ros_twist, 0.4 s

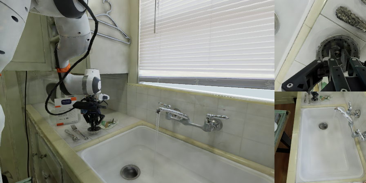R 377 401 207, 0 0 -100, -63 78 0, 14. Camera 130 -351 567, 59 79 -18, 80 -60 1

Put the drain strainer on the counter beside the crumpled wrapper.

twist: {linear: {x: 0.000, y: -0.001, z: 0.000}, angular: {x: 0.00, y: 0.00, z: 0.00}}
gripper: {position: 0.000}
